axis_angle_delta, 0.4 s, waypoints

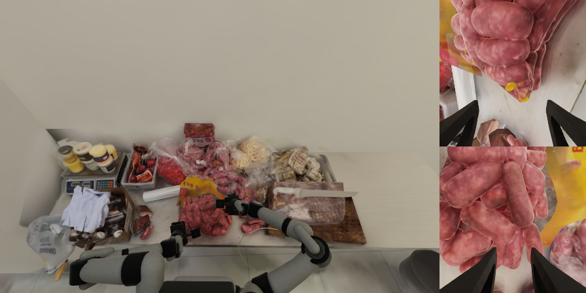R 445 -62 180, 30 57 -76, 93 1 37, 32. L 329 159 151, 65 -2 -76, -75 -17 -64, 65. Camera -69 -68 1206, 69 3 -73, 2 -100 -2

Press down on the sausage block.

right position: -1.0 2.9 -3.8; rotation: 0.89 -0.24 0.38 2.8; gripper: 3.2
left position: -1.6 -12.6 -2.8; rotation: -0.27 -0.76 -0.59 18.0; gripper: 5.1
